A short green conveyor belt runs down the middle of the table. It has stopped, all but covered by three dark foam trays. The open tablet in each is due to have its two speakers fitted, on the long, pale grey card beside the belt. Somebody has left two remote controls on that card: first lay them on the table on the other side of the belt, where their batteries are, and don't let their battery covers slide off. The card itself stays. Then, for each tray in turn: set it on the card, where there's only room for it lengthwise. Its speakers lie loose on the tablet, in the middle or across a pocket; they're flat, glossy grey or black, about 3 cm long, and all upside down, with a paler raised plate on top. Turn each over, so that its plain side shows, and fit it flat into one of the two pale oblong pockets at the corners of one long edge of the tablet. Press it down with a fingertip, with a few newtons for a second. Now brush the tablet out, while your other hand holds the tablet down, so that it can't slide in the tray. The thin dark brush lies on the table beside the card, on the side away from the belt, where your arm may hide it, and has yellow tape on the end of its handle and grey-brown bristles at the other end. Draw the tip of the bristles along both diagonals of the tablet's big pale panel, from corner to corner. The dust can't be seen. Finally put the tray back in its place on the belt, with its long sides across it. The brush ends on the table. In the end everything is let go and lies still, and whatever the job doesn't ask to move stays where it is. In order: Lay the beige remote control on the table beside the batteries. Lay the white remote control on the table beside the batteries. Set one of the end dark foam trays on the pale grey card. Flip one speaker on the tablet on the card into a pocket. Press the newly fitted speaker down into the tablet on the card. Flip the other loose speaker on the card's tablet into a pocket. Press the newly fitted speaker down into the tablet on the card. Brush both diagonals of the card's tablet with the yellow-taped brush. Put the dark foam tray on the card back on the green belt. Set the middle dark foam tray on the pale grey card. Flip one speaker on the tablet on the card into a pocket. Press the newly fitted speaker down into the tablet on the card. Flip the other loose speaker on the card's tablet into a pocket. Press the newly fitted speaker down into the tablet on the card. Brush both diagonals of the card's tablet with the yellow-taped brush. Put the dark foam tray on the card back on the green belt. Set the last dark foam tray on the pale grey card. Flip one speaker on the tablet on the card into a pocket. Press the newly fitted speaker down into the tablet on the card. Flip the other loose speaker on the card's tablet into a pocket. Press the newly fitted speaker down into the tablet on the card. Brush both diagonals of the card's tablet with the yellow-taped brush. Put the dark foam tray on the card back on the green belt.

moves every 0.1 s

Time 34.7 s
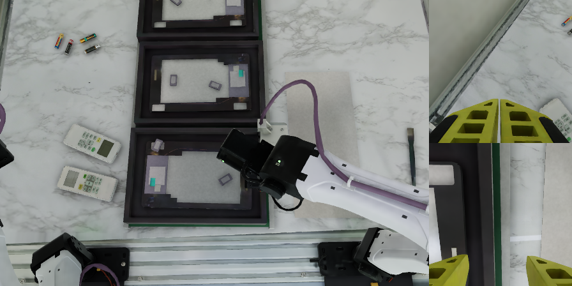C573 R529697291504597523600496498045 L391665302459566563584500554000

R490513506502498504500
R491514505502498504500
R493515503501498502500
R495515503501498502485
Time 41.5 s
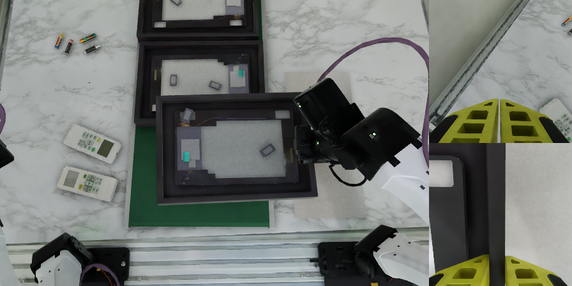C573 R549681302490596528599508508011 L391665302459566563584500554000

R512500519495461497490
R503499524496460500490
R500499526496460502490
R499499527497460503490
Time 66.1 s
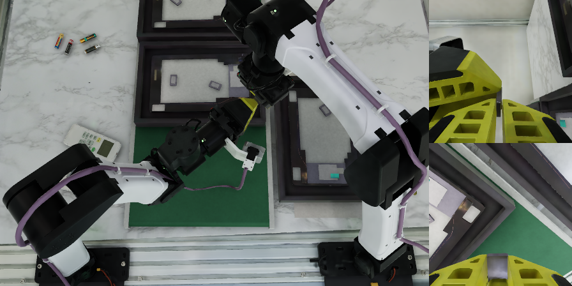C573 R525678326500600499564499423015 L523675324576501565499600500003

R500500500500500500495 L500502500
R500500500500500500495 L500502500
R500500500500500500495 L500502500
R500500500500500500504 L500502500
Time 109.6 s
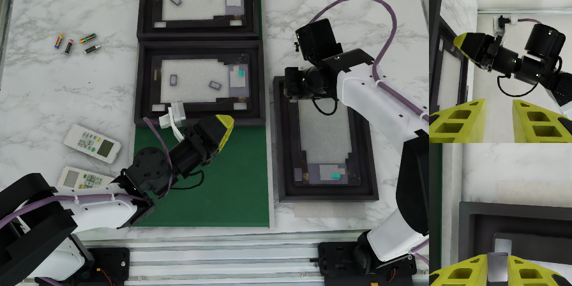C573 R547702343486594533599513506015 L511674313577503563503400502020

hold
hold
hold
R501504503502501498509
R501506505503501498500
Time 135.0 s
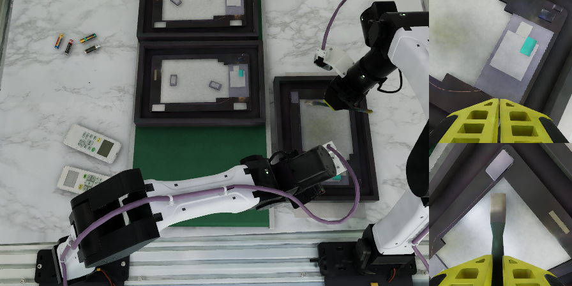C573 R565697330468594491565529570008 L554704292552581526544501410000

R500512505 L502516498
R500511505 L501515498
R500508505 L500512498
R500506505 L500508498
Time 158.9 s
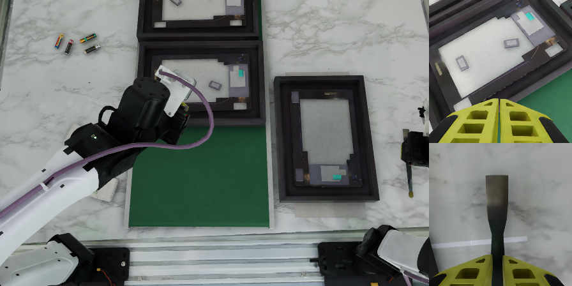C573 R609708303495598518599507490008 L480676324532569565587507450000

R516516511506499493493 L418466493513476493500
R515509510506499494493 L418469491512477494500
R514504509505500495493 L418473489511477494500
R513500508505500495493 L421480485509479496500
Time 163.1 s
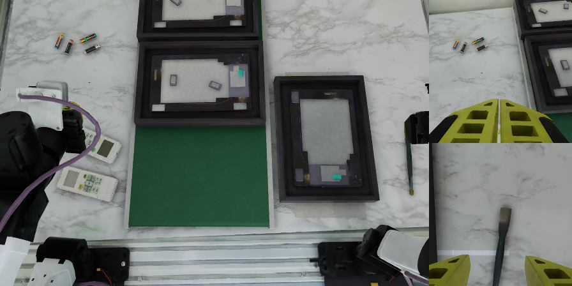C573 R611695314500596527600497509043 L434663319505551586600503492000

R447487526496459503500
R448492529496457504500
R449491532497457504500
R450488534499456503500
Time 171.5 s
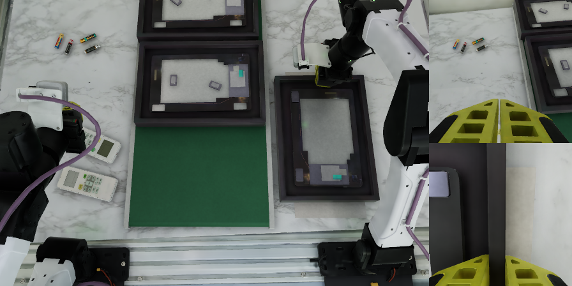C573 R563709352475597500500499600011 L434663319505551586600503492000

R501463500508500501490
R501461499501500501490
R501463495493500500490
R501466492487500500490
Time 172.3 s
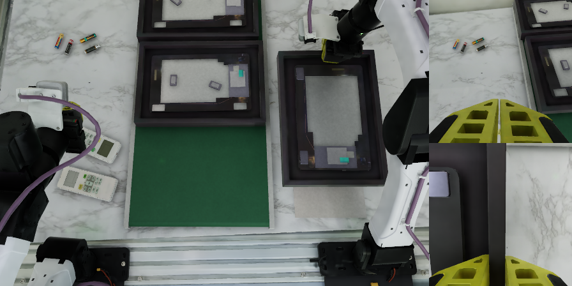C573 R563691357475597504500496600011 L434663319505551586600503492000

R502508477486500500490
R502507483489500500490
R501507485490500500490
R501506486490500501490
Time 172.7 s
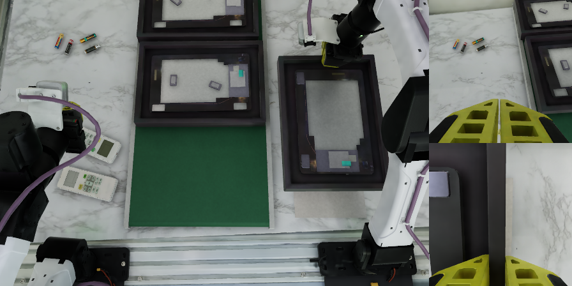C573 R563693355475597499500501600011 L434663319505551586600503492000

R501503487492500501490
R501500489494500501490
R500498491496499501490
R499498495
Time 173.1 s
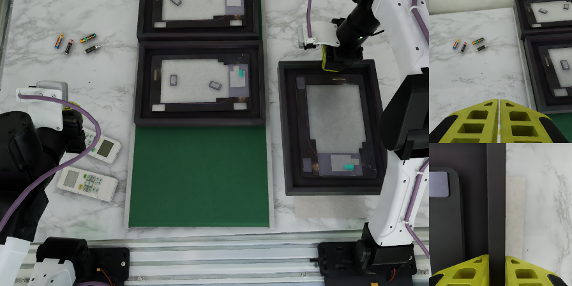C573 R563693352475597493500507600011 L434663319505551586600503492000

R499499498
hold
hold
hold
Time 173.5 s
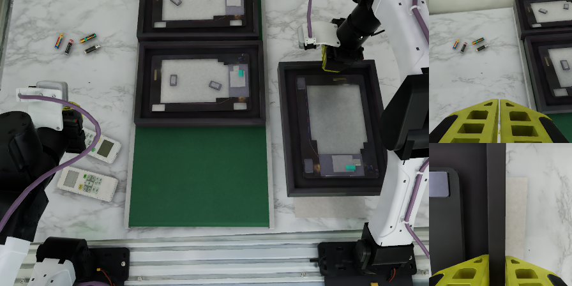C573 R563693352475597492499508600011 L434663319505551586600503492000

hold
R499489500501503500490
R498477499501505500490
R496474495501513500490
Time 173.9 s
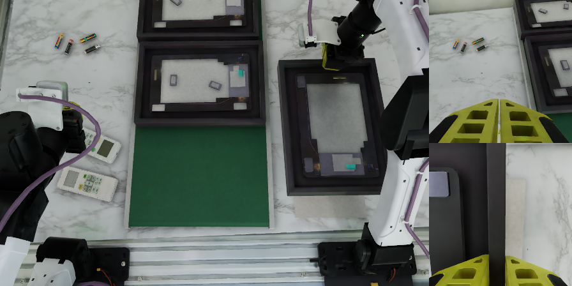C573 R563691352474596493500507600011 L434663319505551586600503492000

R493476489499521500490
R492480482499527500490
R490476479501530500490
R487473479505531500490
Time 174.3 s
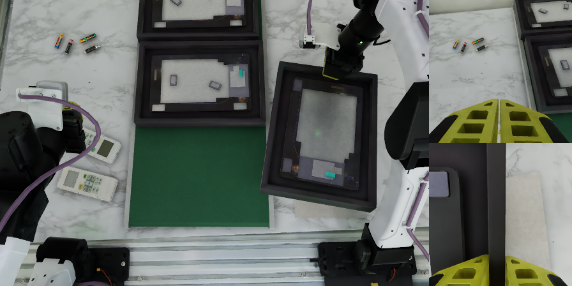C573 R562689344475596491522515596011 L434663319505551586600503492000

R486473480508531500490
R486477477509531500490
R487480475509532500490
R487482475510532500490
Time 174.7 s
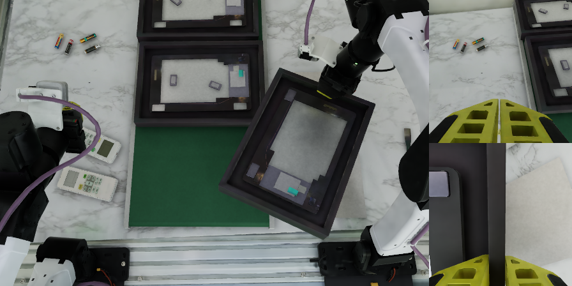C573 R559685331475597496547516587011 L434663319505551586600503492000

R488482477510532500490
R488484480511532500490
R488485482511531500490
R487488483512531501490
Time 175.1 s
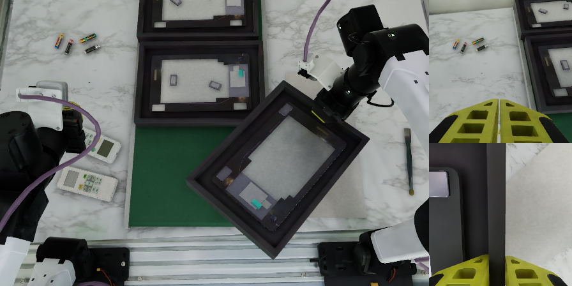C573 R556683318479598501568514572011 L434663319505551586600503492000

R487488485512530502490
R486489486513530502490
R486489488513530503490
R485489489514530503490
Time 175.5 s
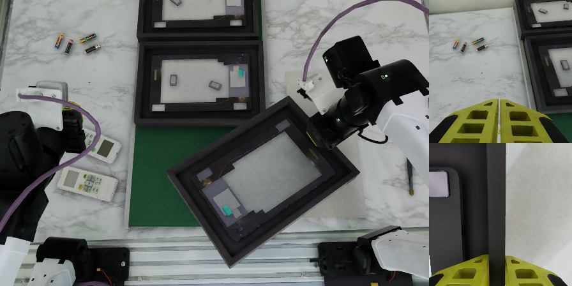C573 R554683305485599505584510553011 L434663319505551586600503492000

R485489490514530504490
R483490491514530504490
R482491490514531505490
R477494490514531505490
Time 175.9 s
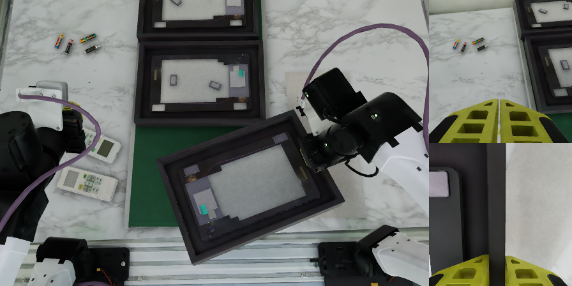C573 R550683295491599510594505534011 L434663319505551586600503492000

R473496491514532505490
R466500498514530506490
R460503505515528507490
R454506515515524507490
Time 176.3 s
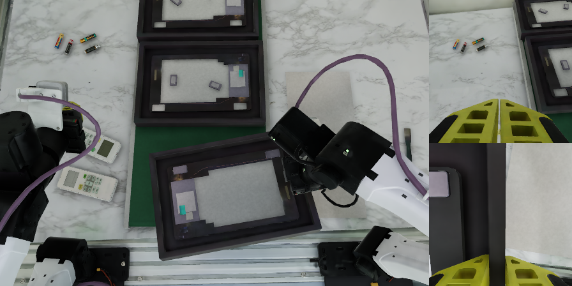C573 R544685285500599512599499516011 L434663319505551586600503492000

R449511522515520507490
R448509528515517509490
R447503533518514513490
R452493535519510516490
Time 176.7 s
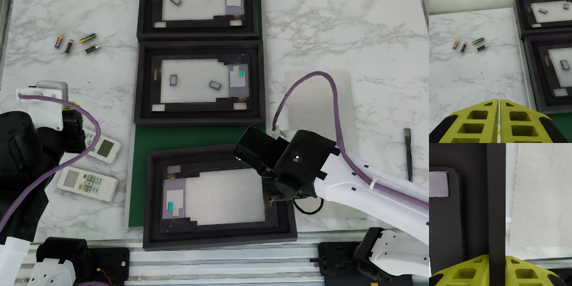C573 R538693283509599509599490505011 L434663319505551586600503492000

R459488535520508517490
R465486533519506516490
R468485531518504516490
R468486530517503515490
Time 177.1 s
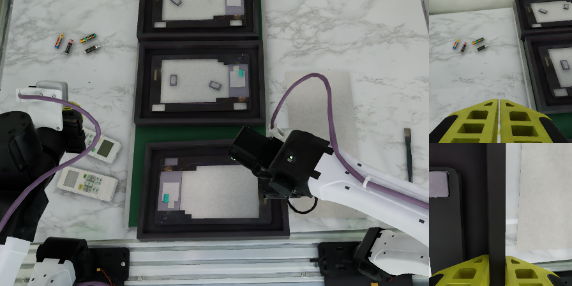C573 R536693284509599510600491501011 L434663319505551586600503492000

R467486530517502515490
R468486529516502515490
R470488526514501515490
R474490521512501513490
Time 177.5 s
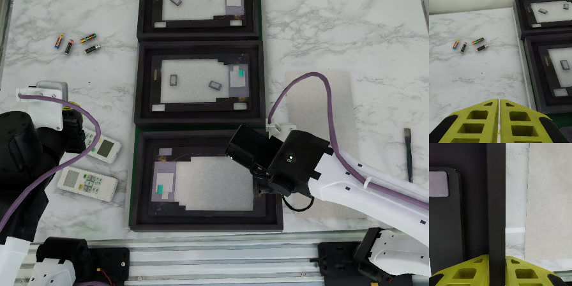C573 R533692288506598518600495499011 L434663319505551586600503492000

R478492516509500511490
R482493513507500510490
R485494510505500509490
R488495508504500507490
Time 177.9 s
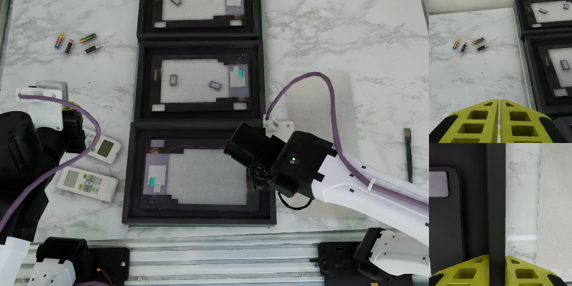C573 R530690290499597523600501499011 L434663319505551586600503492000

R492498505502500504490
R495500503
R498501501
hold
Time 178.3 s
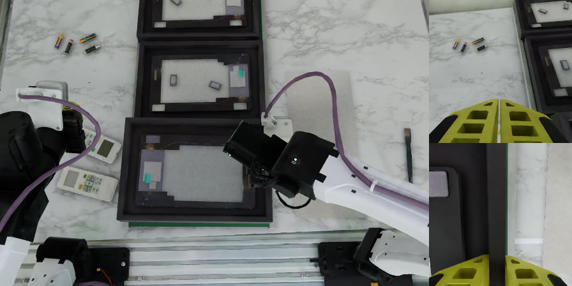C573 R528690291497597525600504499011 L434663319505551586600503492000

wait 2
R500507500
R501513500
R501519500499500498490
R503526498499500497490
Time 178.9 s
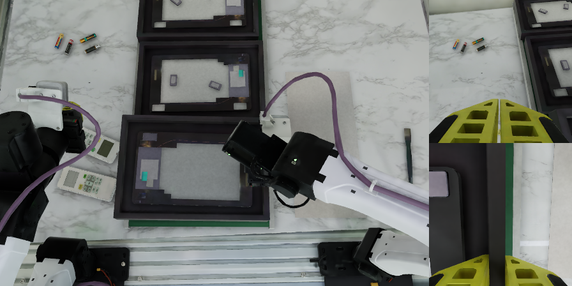C573 R527690292494596526600506499011 L434663319505551586600503492000

R506531496498500495490
R508532496498500494490
R507527497498500494490
R505525497498500495490
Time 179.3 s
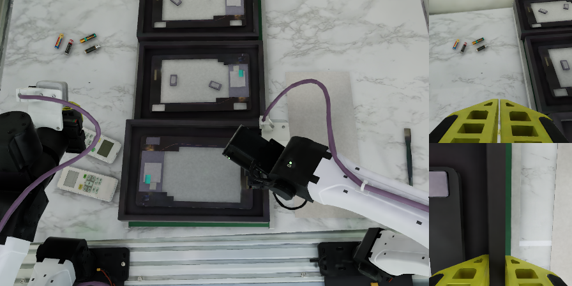C573 R527695292495596526600505499011 L434663319505551586600503492000

R505523498499500495490
R506524497498500495490
R507523496498500494490
R507523495498500494490
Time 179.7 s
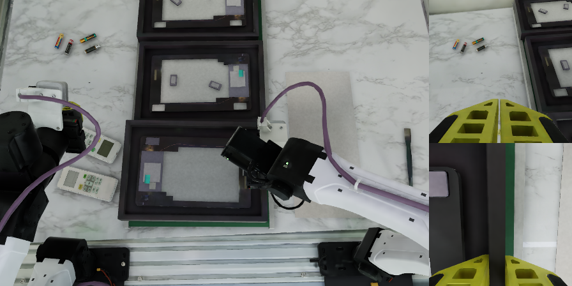C573 R527698293495596526600505499011 L434663319505551586600503492000

R507523495498500494490
R507522495498500494490
R507520495498500494490
R508518495498500494490
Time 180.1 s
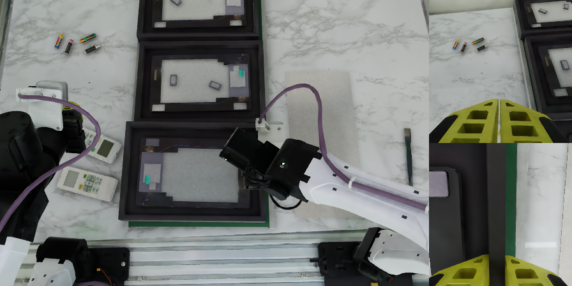C573 R526699293496596526600505499011 L434663319505551586600503492000

R508516494498500494490
R509516494498500494490
R509516494498500494490
R510516494498501494490
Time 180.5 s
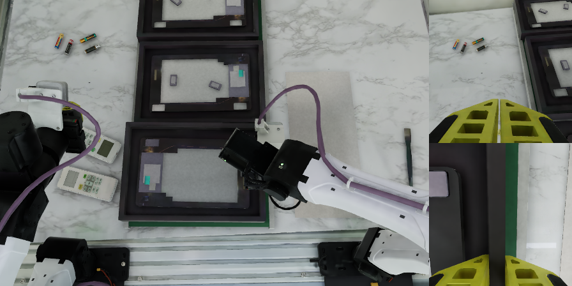C573 R526700293496596527600505499011 L434663319505551586600503492000

R509514494498501495490
R507508496498500496490
R503502499
hold
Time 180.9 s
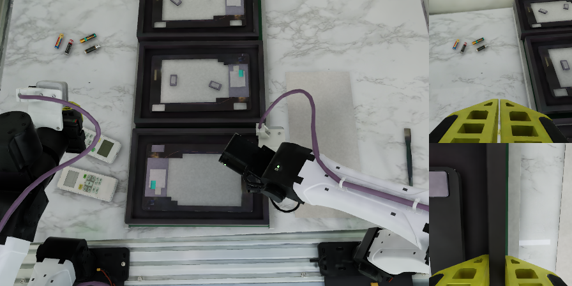C573 R528704291500597525600500499011 L434663319505551586600503492000

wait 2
R501501500
R501504500
R501504500500500500514
R500503500500500500512
R501503499500500500509
R506504496
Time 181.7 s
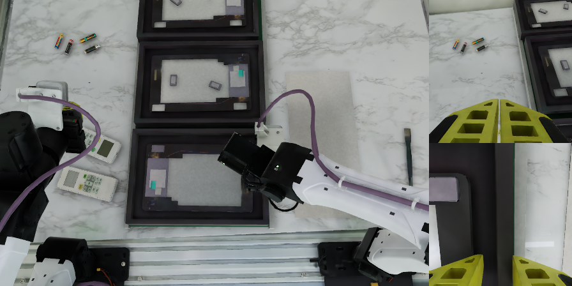C573 R527704292498597526600502498022 L434663319505551586600503492000

R506504496499499497500
R506504496499499497500
R506504496499499497500
R506503496499499497500
R506495496499499497500
R506485497498499497500
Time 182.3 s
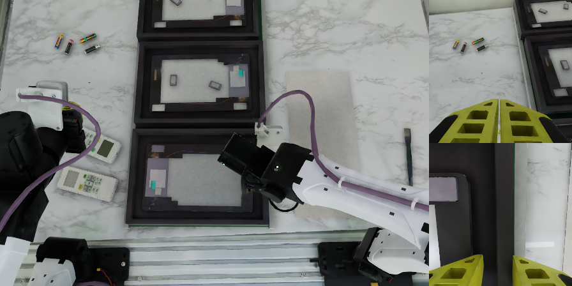C573 R527704292498597526600502498022 L434663319505551586600503492000

R505476497
R505466497
R505453506499499498522
R506442515499499499522
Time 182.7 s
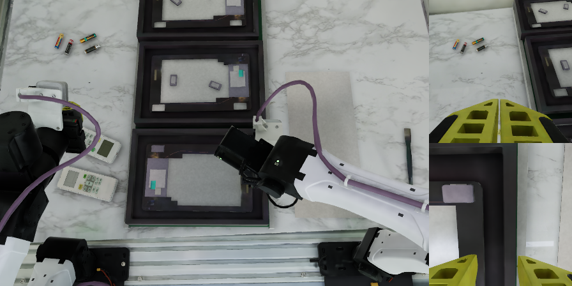C573 R524695294497596527600503498037 L434663319505551586600503492000

R510452541499499498512
R516470562497499495500
R518489575494497493500
R513500577492494492500
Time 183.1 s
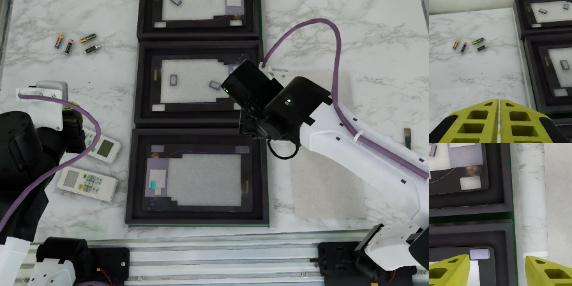C573 R526684318498595531600505492043 L434663319505551586600503492000

R508498576493492494500
R506493576494491496500
R505504561494492497500
R507519544493493497500
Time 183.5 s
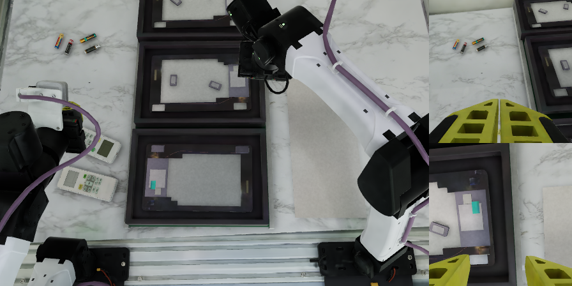C573 R526682346499595532600504493043 L434663319505551586600503492000

R508530516491493496500
R505531504492494497500
R503519498494495499500
R502513498495496500500
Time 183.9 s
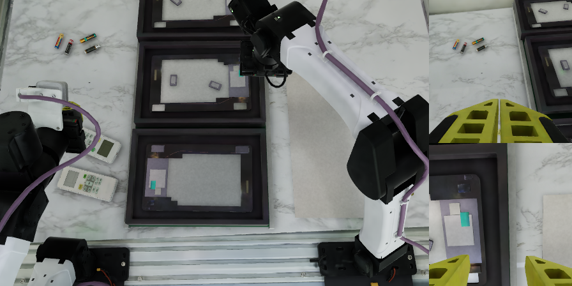C573 R527689348501596528600500497043 L434663319505551586600503492000

R502510498496497500500
R503509499496498500500
R503509498496498500500
R503509498496498500500
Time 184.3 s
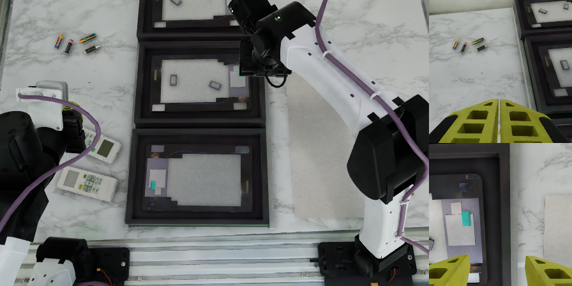C573 R527689348500596528600501498043 L434663319505551586600503492000

R504509498496498499500
R504508498497499499500
R502506498
R501503498
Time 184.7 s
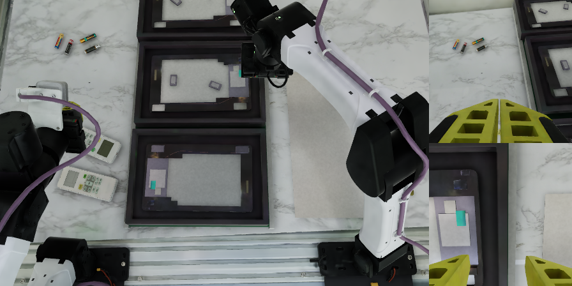C573 R528691348500597525600501499043 L434663319505551586600503492000

hold
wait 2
R502508501
R504517503499499500500
R504522504
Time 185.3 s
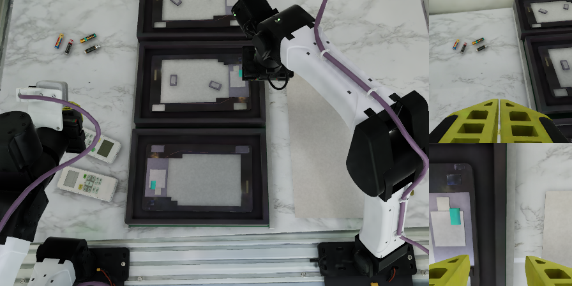C573 R529694347501597523600500499043 L434663319505551586600503492000

R502522507
R499513508
R496509508503499501500
R496507507504499502500
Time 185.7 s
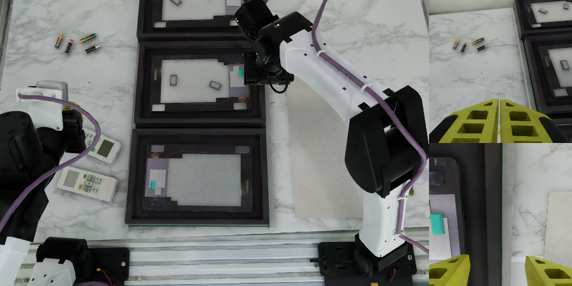C573 R530700348501598522600499500043 L434663319505551586600503492000

R497508505503500501500
R498508503502500501487
R497505505503500501487
R498506503503500501492
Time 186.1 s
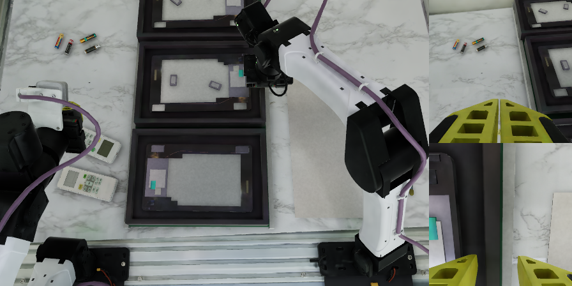C573 R530703348501597522600499500031 L434663319505551586600503492000

R499507502
R499504502
R497499504503500501486
R497497505503500502486
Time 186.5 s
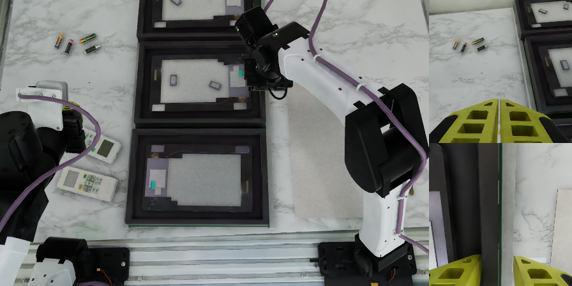C573 R530705347500598522600500500021 L434663319505551586600503492000

R498497504503500501493
R500497503
R500497503
R500497503
R500497503
R500497503
R500497503
R500497503
R500497503
R500497503
R500497503
R500497503
R500497503
R500497503
R500497503503500500482
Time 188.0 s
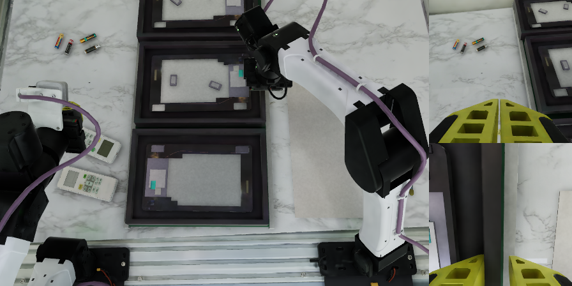C573 R529705347499598522600501500014 L434663319505551586600503492000

R500497503503500500482
R503497503502500499490
R503497503502500499490
R502497503502500499490
R502497503
R502497503
R504493502502500501490
R506488500502500503490
R507481500502500504490
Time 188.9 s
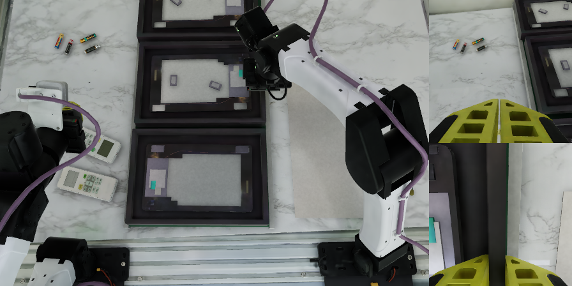C573 R529705347498597523600502500011 L434663319505551586600503492000

R507473500501500505490
R507462500501500505490
R504450500501502506490
R500443500502502506490
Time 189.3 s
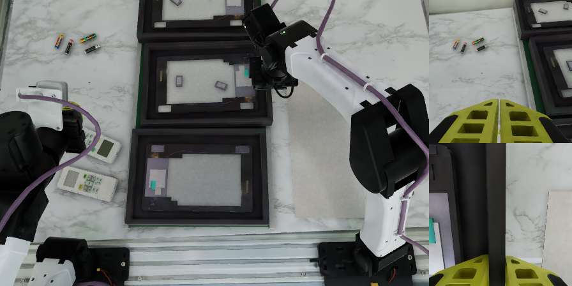C573 R533704347500598520600500501011 L434663319505551586600503492000

R496439501503501507490
R492446502505501508490
R489452504506501509490
R489457504507501510490
